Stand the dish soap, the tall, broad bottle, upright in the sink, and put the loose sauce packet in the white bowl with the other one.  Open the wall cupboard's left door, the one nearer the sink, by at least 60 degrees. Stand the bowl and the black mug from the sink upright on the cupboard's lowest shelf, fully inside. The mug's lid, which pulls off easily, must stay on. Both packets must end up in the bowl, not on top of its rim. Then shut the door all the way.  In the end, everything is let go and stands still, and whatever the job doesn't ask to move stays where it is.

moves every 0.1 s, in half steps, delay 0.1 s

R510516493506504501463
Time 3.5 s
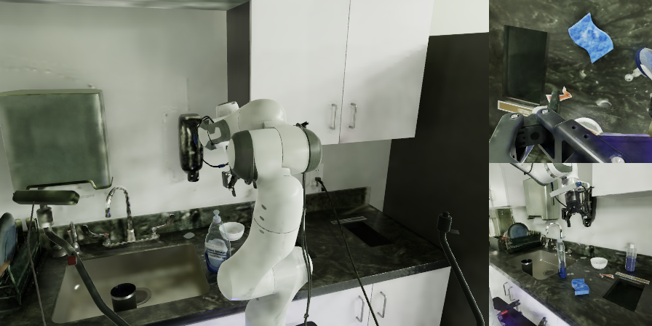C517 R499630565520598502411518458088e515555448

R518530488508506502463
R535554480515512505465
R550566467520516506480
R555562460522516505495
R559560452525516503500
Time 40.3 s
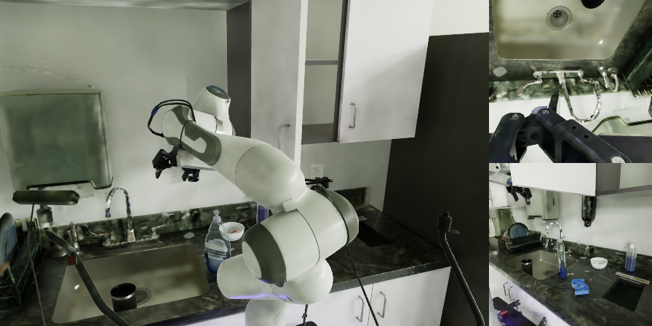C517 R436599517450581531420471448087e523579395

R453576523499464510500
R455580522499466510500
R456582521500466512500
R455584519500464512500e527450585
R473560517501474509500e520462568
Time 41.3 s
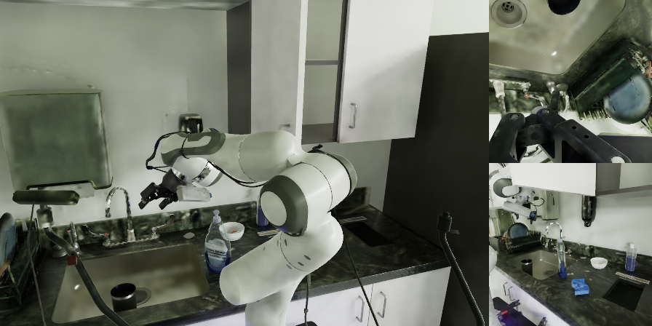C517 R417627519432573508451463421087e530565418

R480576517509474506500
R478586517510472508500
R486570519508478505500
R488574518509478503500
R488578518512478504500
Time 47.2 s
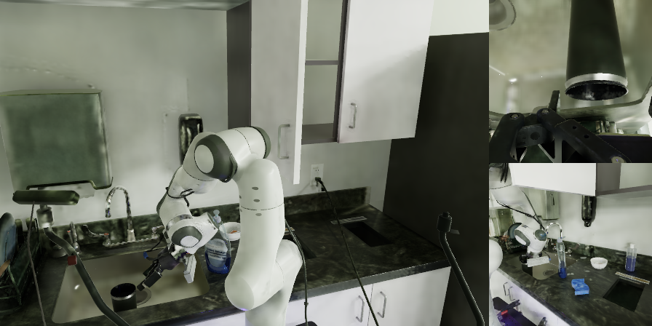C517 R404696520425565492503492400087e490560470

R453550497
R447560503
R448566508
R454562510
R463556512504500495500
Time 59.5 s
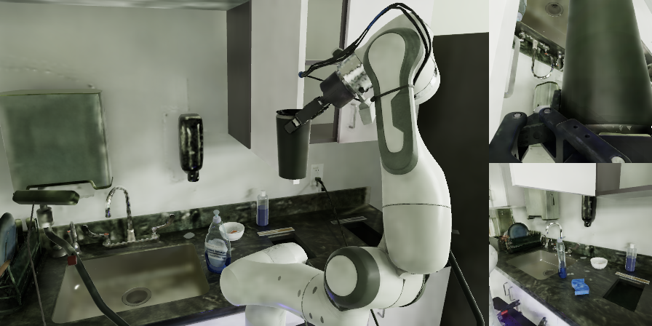C517 R527546467431567529459498409085e560602395

R560478526508506502490
R568478535507506500490
R546474530507502500490
R544472543509500499490
R544472557509500499490
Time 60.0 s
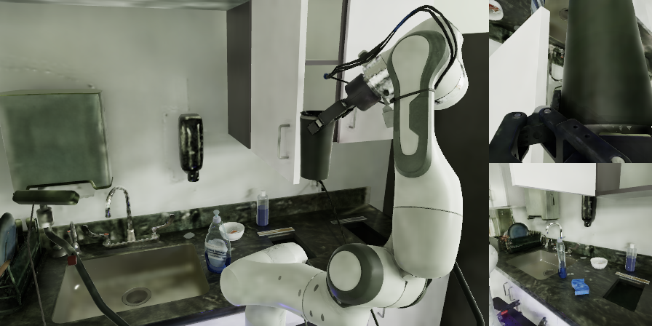C517 R542547469433566535450496413085e562602397

R551474572511502498490
R550474584511500498490
R546474594511500498490
R541472600511500498490
R524468585511500498490
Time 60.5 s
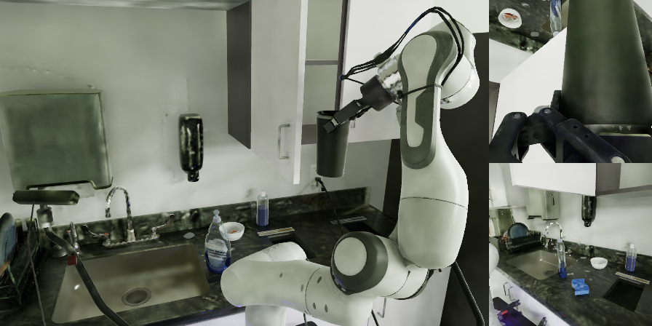C517 R554549479436566538446495416085e564599401

R514466588513500499490
R509466594513500499490
R511468605515502497490
R505470589513500499490
R495470596513500499490
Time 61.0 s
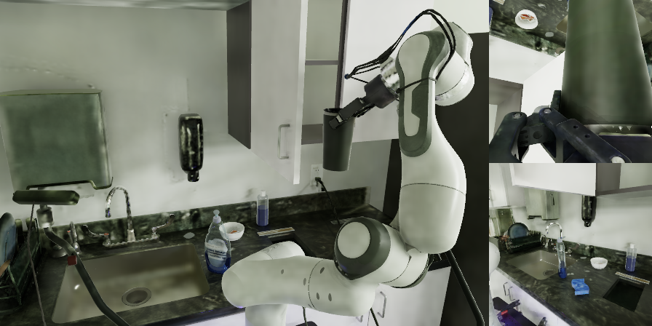C517 R560549493437566541442495419085e566596406

R489468600513500499490
R485468612515502497490
R480470594513500499490
R473472598513500499490
R468474602513500499490
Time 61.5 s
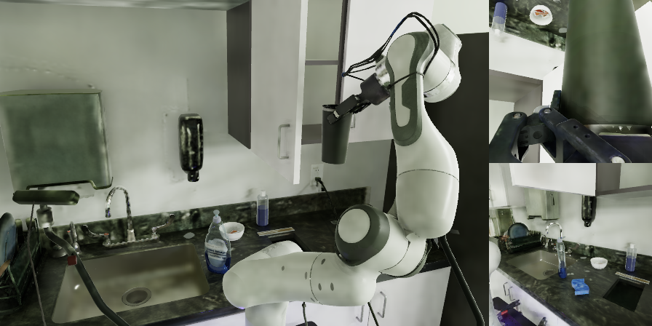C517 R562548508439566544438495422085e567592411

R465476611515502497490
R463478593513500499490
R462480596513500499490
R462478599513500499490
R462478610513502499490
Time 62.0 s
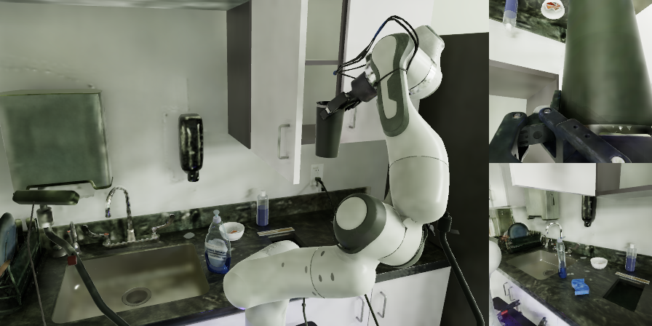C517 R560548522441565547435495425085e567588416

R463478593513500499490
R461478590512500500490e507484536
R462476582512498500490e506486534
R463474576513500501490
R465474571513500501490
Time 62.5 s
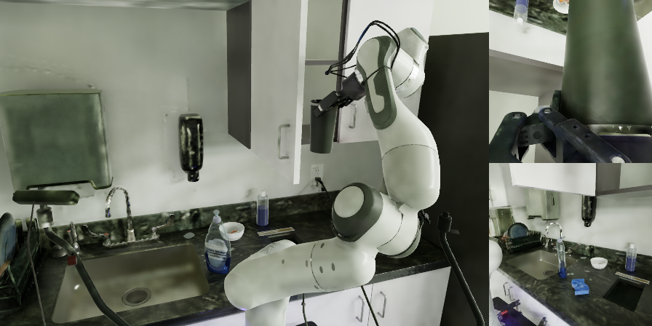C517 R558548536443565550432497427085e567585421

R465474563511500502490
R467474548510498501490
R465474542510498501490
R467472538510498501490
R468472540511500502490
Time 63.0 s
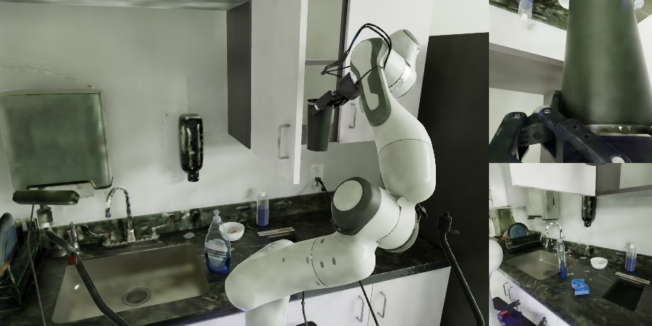C517 R557549543443565551431497428085e567584424

R470472541511500502490
R468472542511500502490
R465472542511498502490
R466474536510498501490
R467474531508498502490
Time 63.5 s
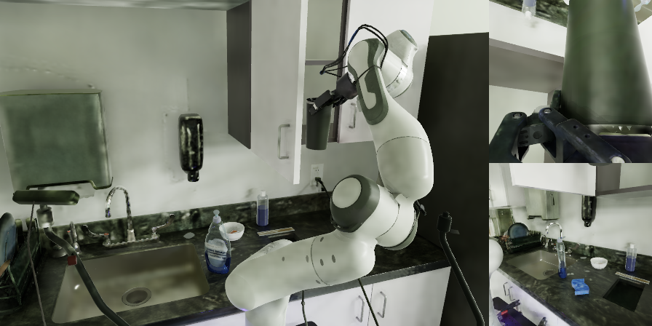C517 R557549546444564552430498428085e567583425

R469472525508498502490
R469472522509498503490
R471470521511498502490
R471470521511498502490
R470474517508496502490
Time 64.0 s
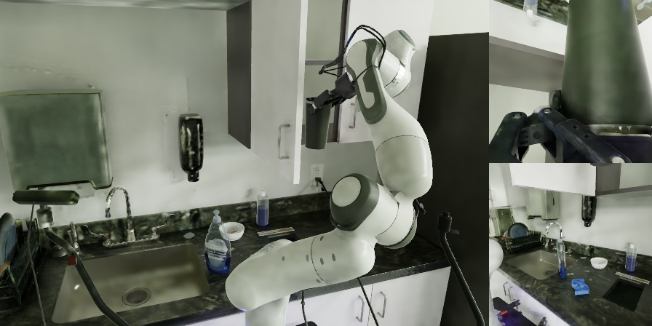C517 R556547549444563554430499429085e567583426

R474482507506496501490
R482490502
R492494495
R498498494
R501500494
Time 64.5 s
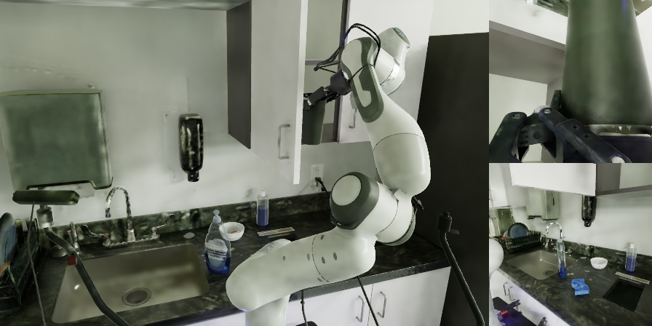C517 R553545551444562554431501428085e567582428

R501500494
R501500494
R501500494
R501500494
R500502496
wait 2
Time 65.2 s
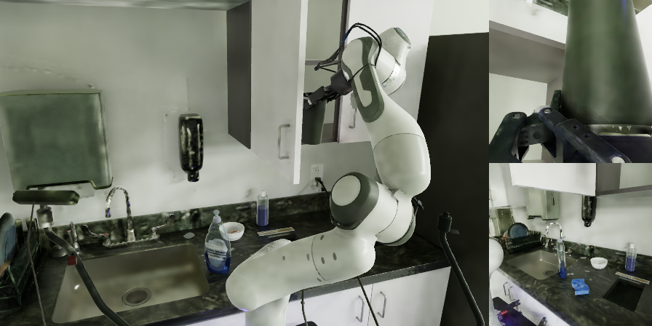C517 R553545550443562555431500428085e567582427

R499504498
hold
R496502519500502500490
R494502539
R491500568501506502490
R488500591501508502490
R486498600500508500490
R484498608499508498490
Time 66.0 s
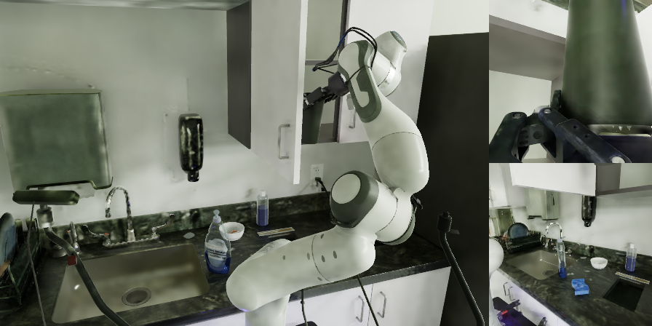C517 R552546557443560556429500429085e567582429

R485496612499510498490
R489492615501510497490
R494486587500510496490
R493484585500508496490
R493482588500510496490
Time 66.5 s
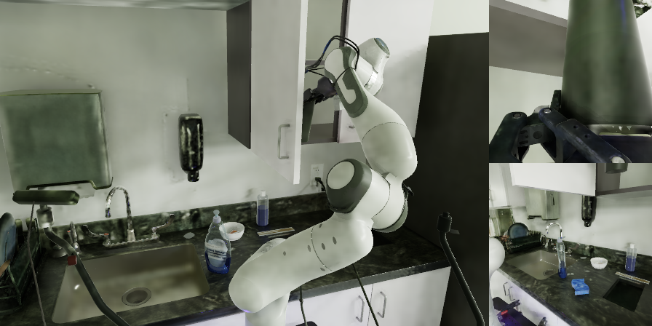C517 R548548574444559558427498432085e567578438

R490484599500510496490
R492484584501508494490
R486486585501506494490
R481484589501506494490
R482484586501506494490
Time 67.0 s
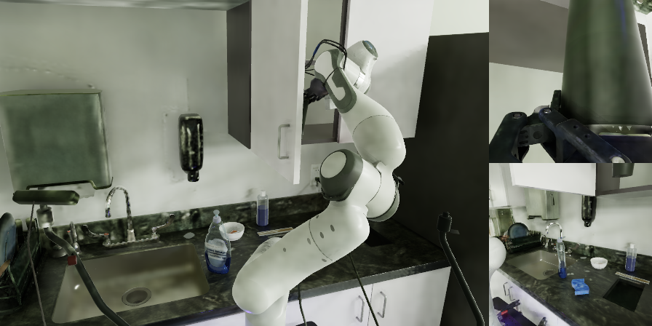C517 R544549588445558560425498434085e565575448

R475486590501506494490
R468488594501506494490
R470486586501506494490
R469486584501506494490
R469484577503504493490
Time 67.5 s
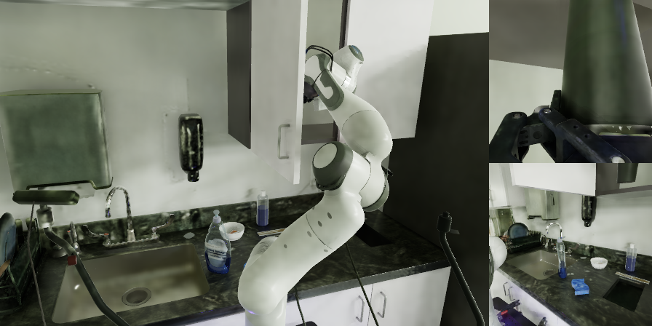C517 R538553603446558560424497435085e563574459

R478480562503504493490
R480478554503504493490
R484476546503504493490
R489476538503504493490
R491478534502504492490
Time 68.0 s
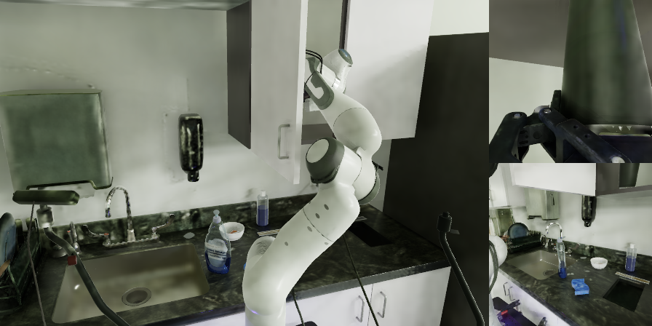C517 R533555612445558560424496435085e560573466

R492480529503504491490
R495480525505504492490
R495478522505504492490
R498484518505504492490
R498490516503504491490
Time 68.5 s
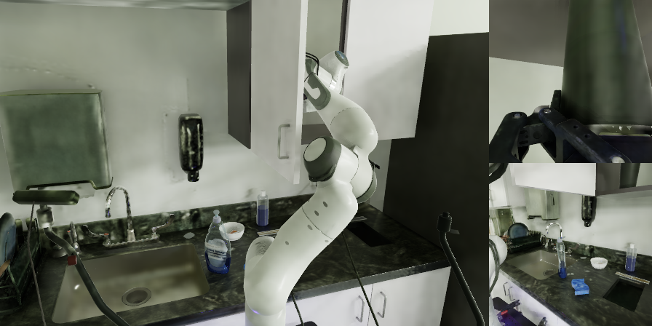C517 R532556616445558561424496435085e560573469

R499496513502504492490
R499496513502504492490
R499496510502502492490
R499496510501502490490
R499496510501502490490
